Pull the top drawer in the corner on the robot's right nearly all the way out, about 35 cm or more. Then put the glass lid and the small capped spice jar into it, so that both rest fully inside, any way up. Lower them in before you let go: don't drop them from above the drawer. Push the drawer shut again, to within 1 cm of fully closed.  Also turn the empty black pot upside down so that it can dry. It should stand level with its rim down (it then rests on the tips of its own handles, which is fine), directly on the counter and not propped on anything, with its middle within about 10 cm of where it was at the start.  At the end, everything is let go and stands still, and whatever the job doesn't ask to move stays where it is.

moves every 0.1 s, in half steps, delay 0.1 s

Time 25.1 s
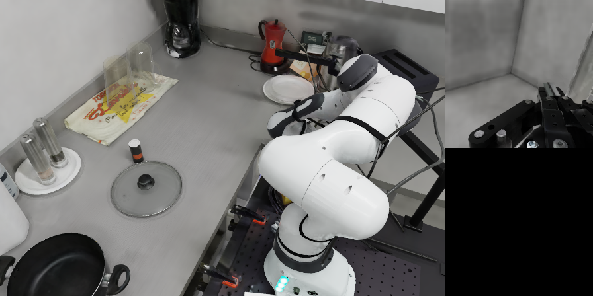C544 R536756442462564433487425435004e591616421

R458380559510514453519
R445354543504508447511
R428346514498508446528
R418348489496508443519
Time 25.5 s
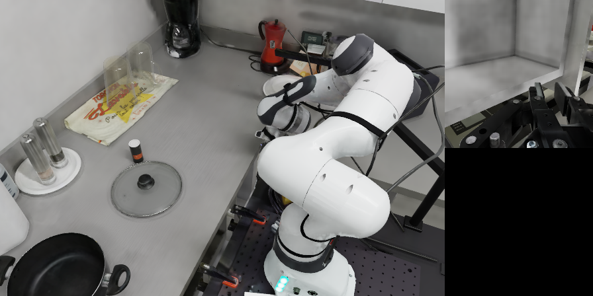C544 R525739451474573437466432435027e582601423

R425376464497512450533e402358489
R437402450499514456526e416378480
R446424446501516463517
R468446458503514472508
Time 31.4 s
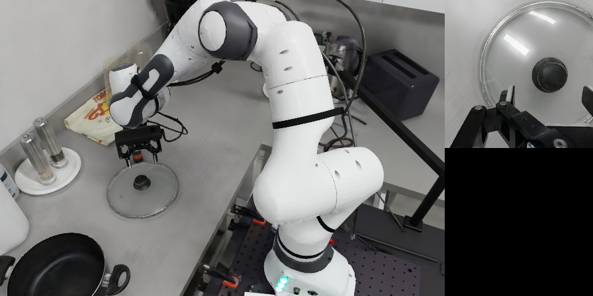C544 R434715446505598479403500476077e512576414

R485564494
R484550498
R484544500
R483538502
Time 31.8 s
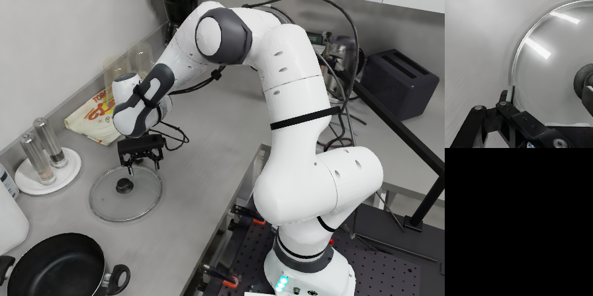C544 R434721444505598479403500476077e510580415

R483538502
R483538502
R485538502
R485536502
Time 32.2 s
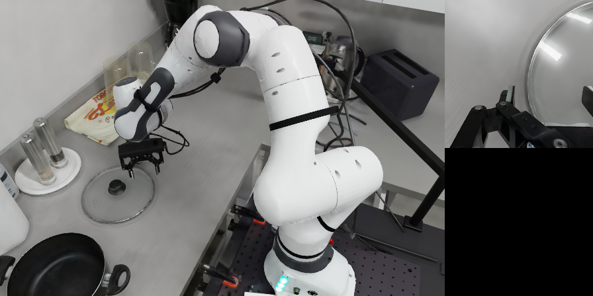C544 R434724444505598479403500476077e509581416

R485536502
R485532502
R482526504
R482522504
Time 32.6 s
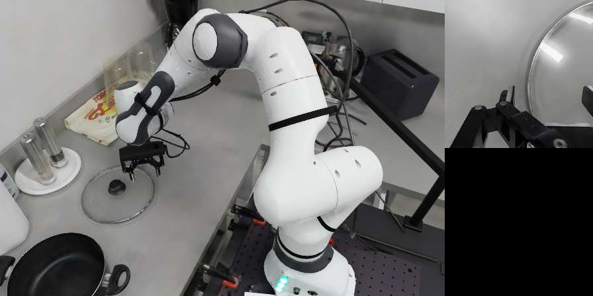C544 R434727443505598479403500476077e509583417

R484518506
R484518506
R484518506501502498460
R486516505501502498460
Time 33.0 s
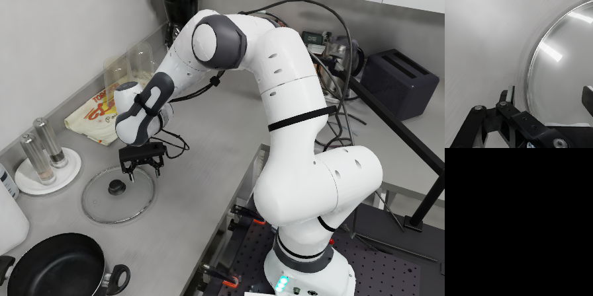C544 R433728443505598479403500476074e508584417

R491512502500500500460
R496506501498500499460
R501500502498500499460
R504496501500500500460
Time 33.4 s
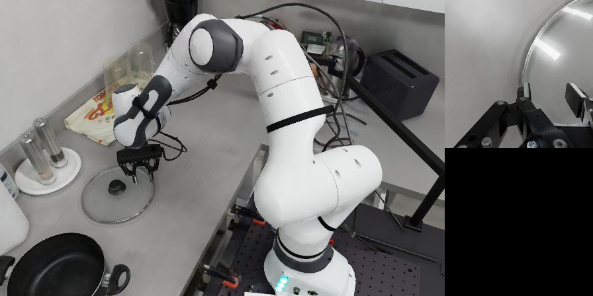C544 R432730444505598479403500476036e507586417

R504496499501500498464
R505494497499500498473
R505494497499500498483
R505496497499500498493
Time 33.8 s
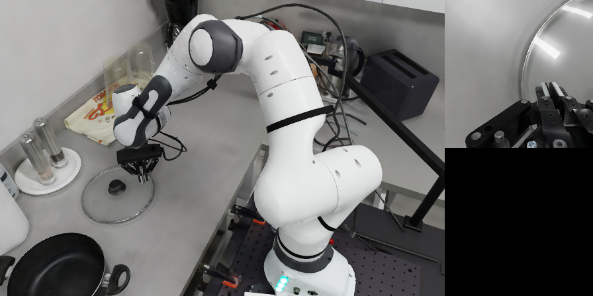C544 R432730444505598479403500476000e507586417

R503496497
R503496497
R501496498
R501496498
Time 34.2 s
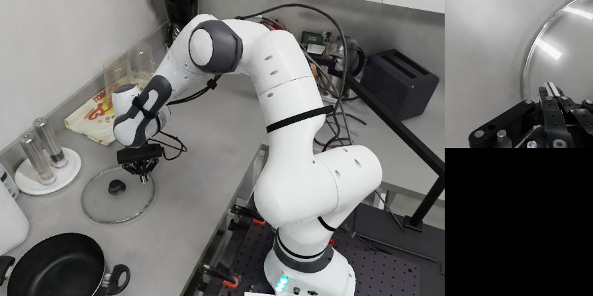C544 R432730444506598479403501476000e507586417

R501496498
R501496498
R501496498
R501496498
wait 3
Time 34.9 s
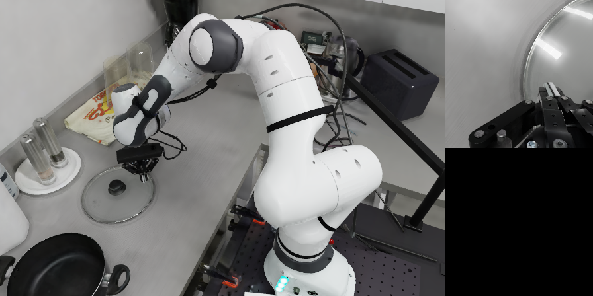C544 R432729444506598479403501476000e507586417

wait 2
R493470502499500502521
R483438508499500502521
R463416507499500502540
R448408507500500500533
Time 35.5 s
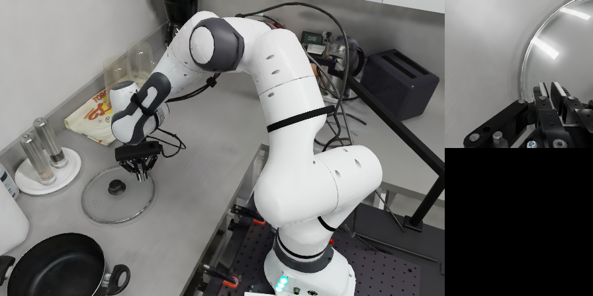C544 R429722444505598479403500476025e507583416

R430430500500500500540
R423458494500500500533
R423482492500500500525
R445500496498500501515
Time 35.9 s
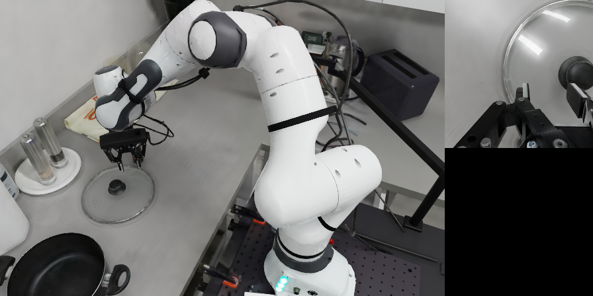C544 R421712443506598480403501476057e506580413

R451510499498502501523
R456516503498502501516
R456518503498502501514
R456518501498502501505
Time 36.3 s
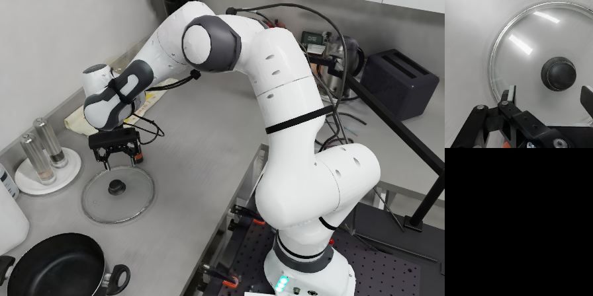C544 R415711442506598480403501475080e502582412

R460516502
R464516503
R466516503
R468516504
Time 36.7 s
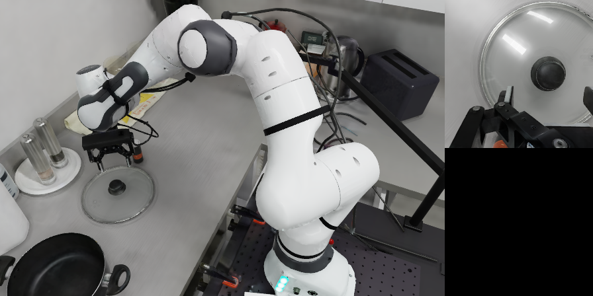C544 R412711441506598480403501476080e500584412

R468516504
R474516506
R480516507
R486516507
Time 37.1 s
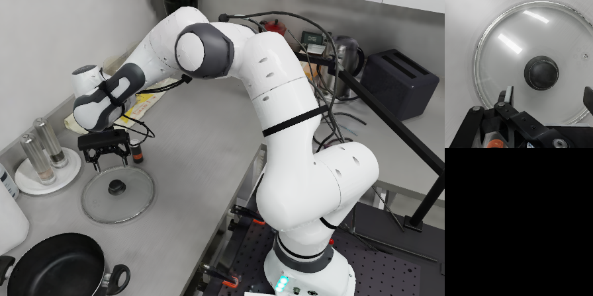C544 R409711441506598480403501476080e499585412

R488516507
R490516506
R493512504
R495506503
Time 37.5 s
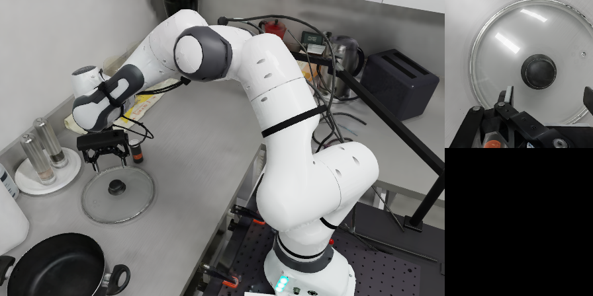C544 R408713441505598479403500477080e498587412

hold
hold
R504496501
R504498501
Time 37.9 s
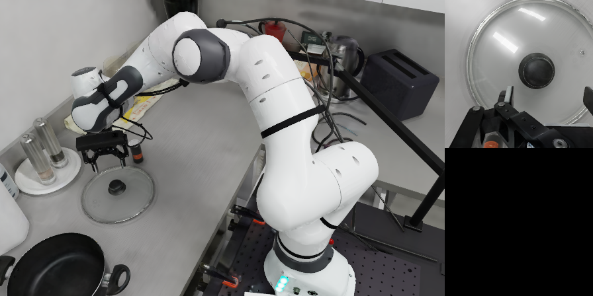C544 R407714441505598479403500477080e498588412

R506498500
R504498499
R504498499
R504498499
R504498499
R502496499
R502496499
R502496499
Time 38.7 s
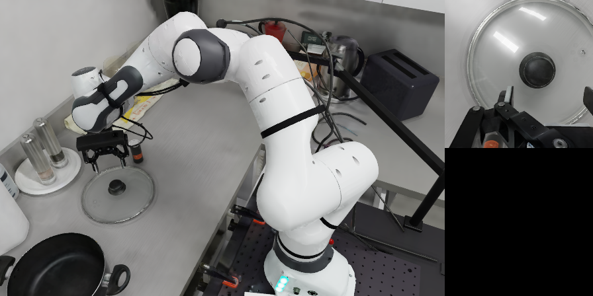C544 R407713442505598479403500476080e498588412

R502496499
R502498499
R503498497
R505500497
R503500497
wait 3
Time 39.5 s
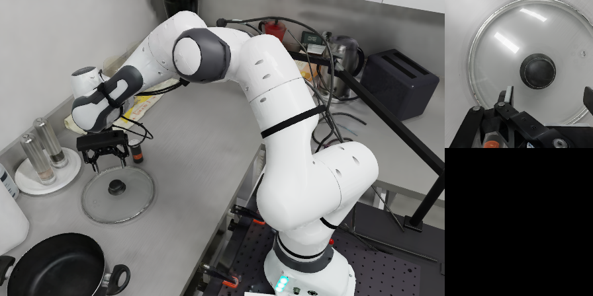C544 R408713441506598479403500476080e498588412

hold
R501522496
R500542492
R499558487
R493564488
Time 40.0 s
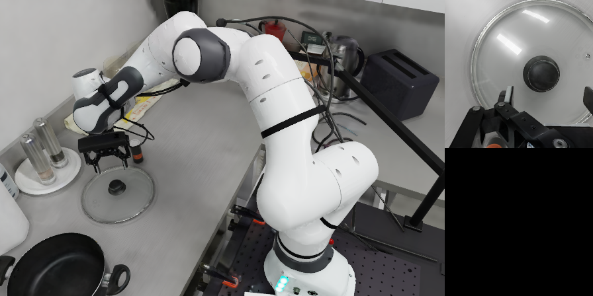C544 R410717440507597478403502476080e497589412

R488564491
R486548496
R485542500
R485536502
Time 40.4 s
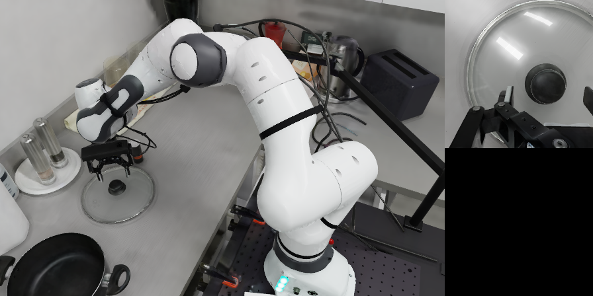C544 R410722438507597478403502476080e496591413

R483536502
R483536502
R484538500
R483538502
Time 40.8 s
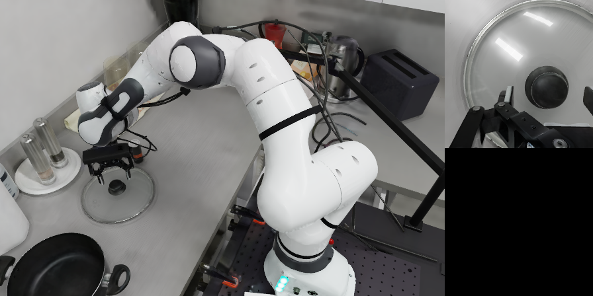C544 R410725437507597477403501476080e496592413

R485536502
R484530504
R484524506
R483520508
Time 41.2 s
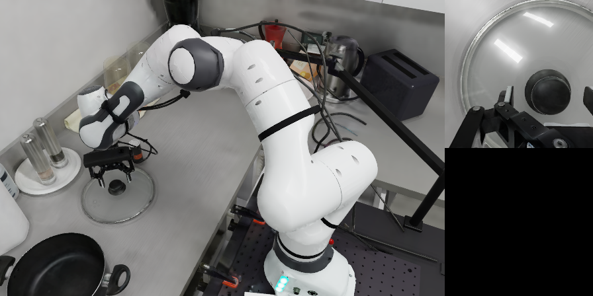C544 R411727437507597477403501476080e495593413

R483518508
R484516506503502503460
R486512505501502502460
R489506503500502500460
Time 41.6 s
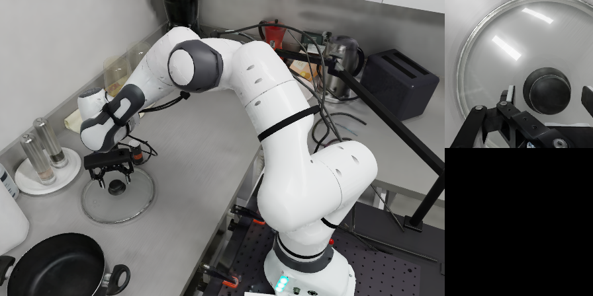C544 R409729437506598479403500476067e495595413

R491502502500502500460
R496498501500500500460
R499496498498500499460
R501496498498500499460
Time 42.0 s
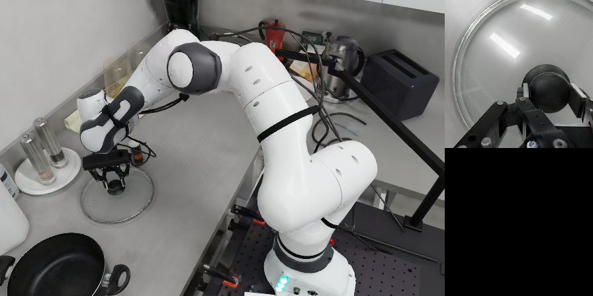C544 R408730438505598480403500476046e494596414

R501496498498500499460
R501496498498500499460
R501496498
R501496498
R502496499
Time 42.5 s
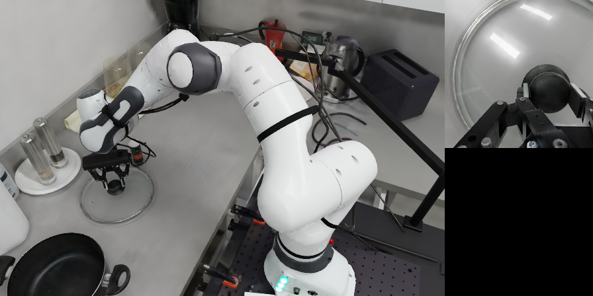C544 R408730438505598479403500476046e494596414

R502496499
R502496499
R502496499
R502496499
R502496501
R502496501
R502496501
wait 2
R506456493502496501490
R511414488503492503490
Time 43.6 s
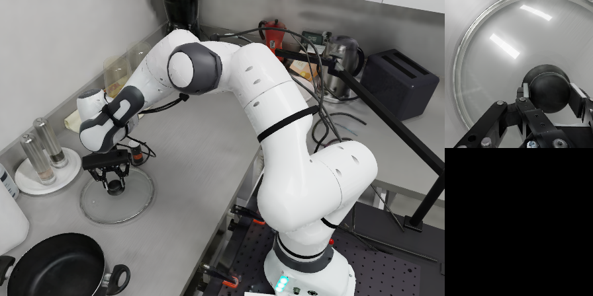C544 R408729437505598478403500477046e495594413

R533380467511480505490
R557356449517468507490
R582352431523460508490
R574392445519468505490
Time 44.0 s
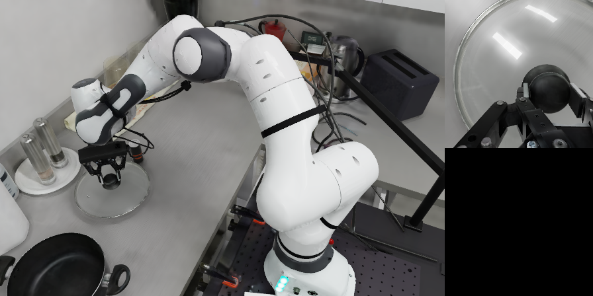C544 R410710431504599483407498464046e501581409

R584398441523466508490
R588398442524462510490
R591384437527458515490
R609372448531460516490e600348346
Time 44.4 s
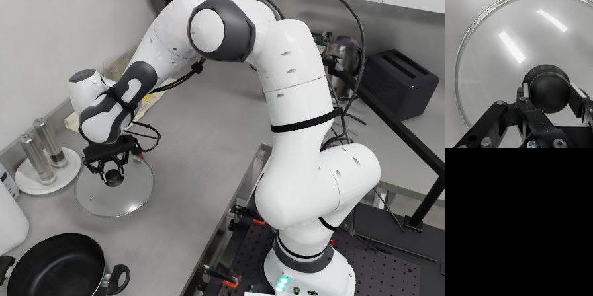C544 R418697422502600492415497447046e511563398

R624366462537464518490e608350309
R603398479531476514490
R614404505533486517490
R622406524535490524490
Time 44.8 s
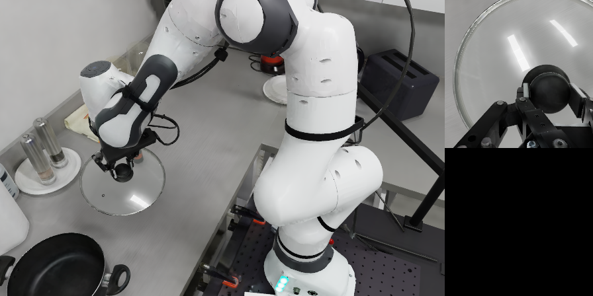C544 R430684417497600502422499437046e520549382

R619418542533494525490
R621426552535498524490
R611434556534502521490
R580444548528502518490
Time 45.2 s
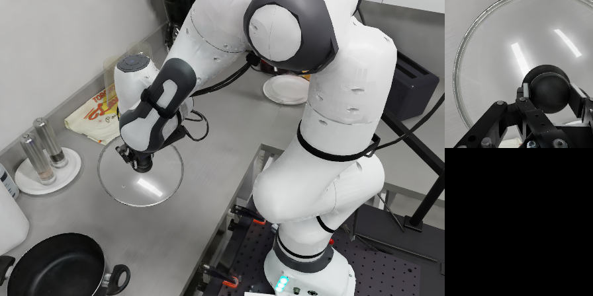C544 R448677422487598512423498436046e530542362

R574458548523502516490
R570470549516504517490
R575480555513504520490
R560480549512502518490
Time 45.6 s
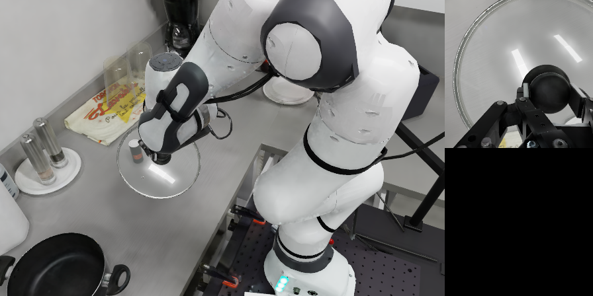C544 R458676426483597516422496437046e534541356

R556494548509502515490
R554506545503504511490
R559518551499504512490
R544514547501504511490
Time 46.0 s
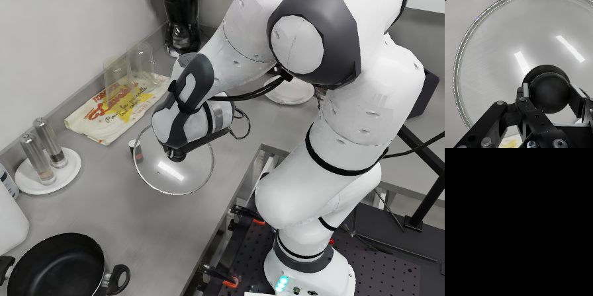C544 R468679431479597514421492439046e536541358

R545526549499504510490
R545534551498504508490
R552542555494504507490
R541532556498504506490
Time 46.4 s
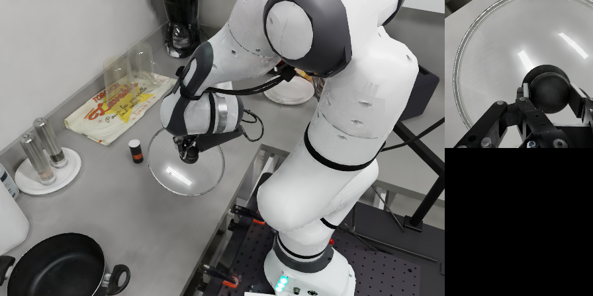C544 R477685434477597508420486441046e535541364

R542536561497504505490
R542538561494506507490
R550546563490506506490
R541536556493504504490
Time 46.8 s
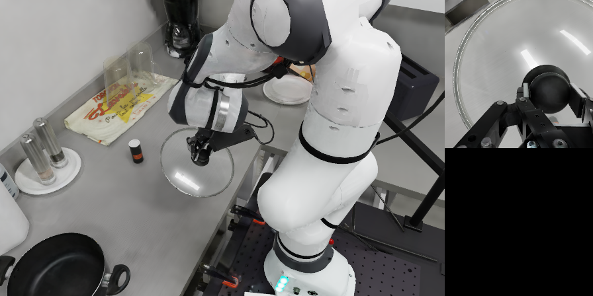C544 R484692438475597503419480444046e533543372

R548538560493504504490
R554542562491506504490
R562548564488506505490
R553540559493506504490
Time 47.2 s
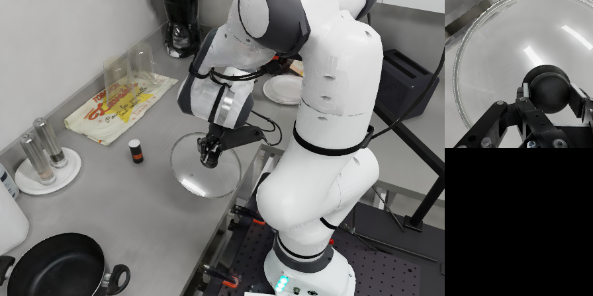C544 R491700442474596495419475447046e530546381

R559542559493506502490
R561544557493506502490
R570550558491506502490
R561540551493506502490
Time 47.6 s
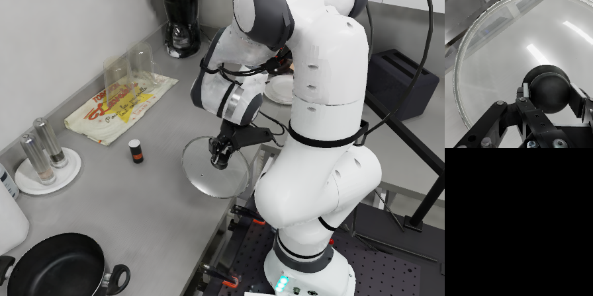C544 R499707447472596490418471451046e530550390

R568540549496504499490
R575540545
R586540543499502496490
R575532538
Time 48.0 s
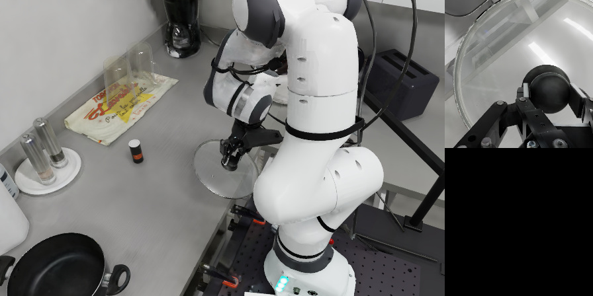C544 R508713451472595487417469454046e530554398

R582528534502500494490
R589526530504498491490
R601526526505498489490
R587520523507498489490
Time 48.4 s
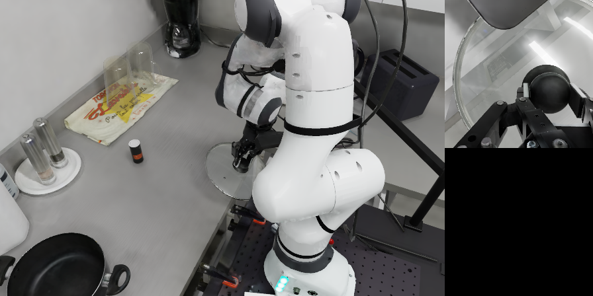C544 R518718453474596486416471454046e532557403

R594518521509498488490
R600518520514496485490
R613518517515494481490e509510513
R600514514515496483490e506506510
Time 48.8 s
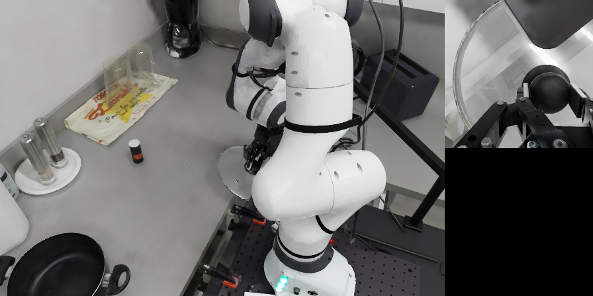C544 R529722454478597488416475452046e534559406

R601516508513496481490
R602518504511496480490
R611520502510494478490
R597516503509496480490
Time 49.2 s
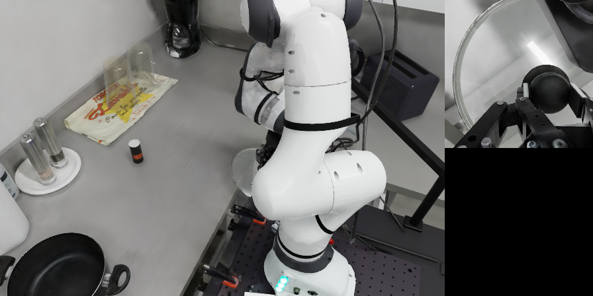C544 R542726454486598490415483450046e534562409

R597526503500494475490
R597536503493494471490
R593540508490492468490
R590554511482494464490
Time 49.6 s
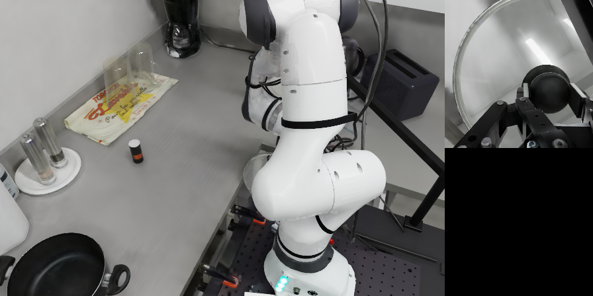C544 R553731451496599485416489447046e531568414

R586564512475494462490
R571550514480496468490
R574556517478494465490
R580558517475494462490
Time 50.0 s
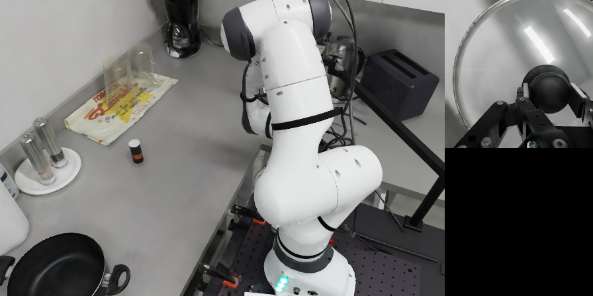C544 R559739450508596473416492446046e523577419

R574544519481494468490
R579548521480494466490
R586554518477492463490
R576540518480494468490
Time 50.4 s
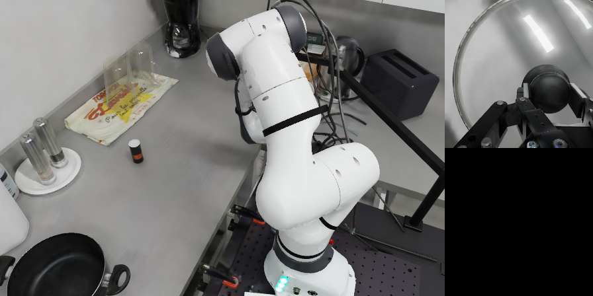C544 R566748449521589460417495444046e516590424

R578550525487496472490
R579556529492496475490
R579556529493498480490
R571556535508502492490
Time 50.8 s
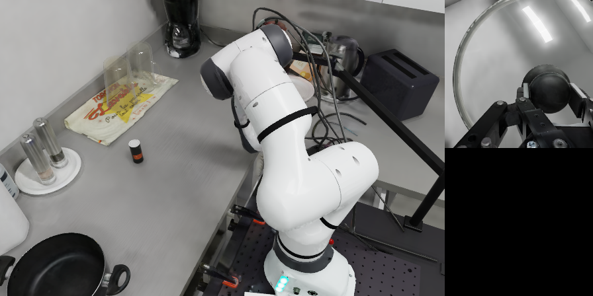C544 R573757449530584454418498443046e514603428

R563556543525508507490
R549552548539512518490e609500535
R541544548545514526490
R536536545541510525490
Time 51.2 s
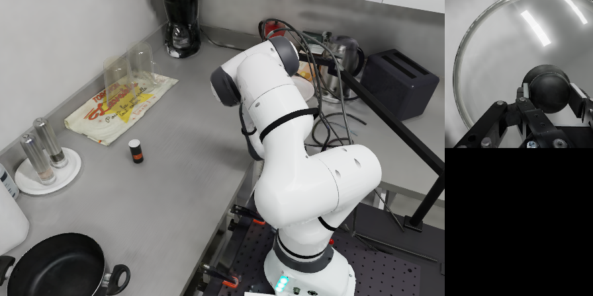C544 R578768452523590463415500447046e522610432

R531522539534508519490
R523512537529506514490
R519506532525502509490
R516502527517500505490
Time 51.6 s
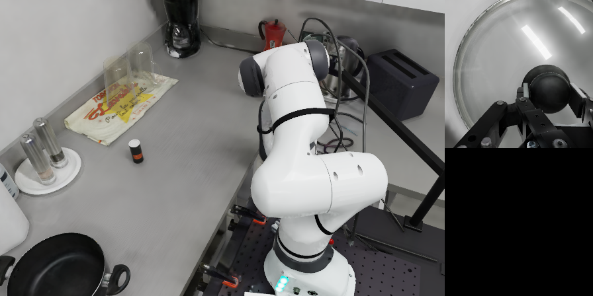C544 R580774455511596475413497452046e537611435

R517500521512498501490
R520500518511498499490
R521506516509496496490
R523510514509496496490
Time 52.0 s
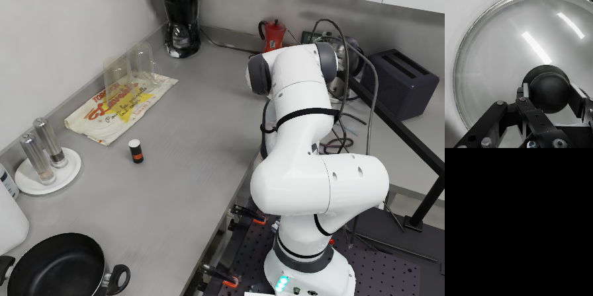C544 R579776457509597477412497452046e541611435

R524510510509496496490
R524510510507496498490
R525508509507496498490
R525508509505496497517
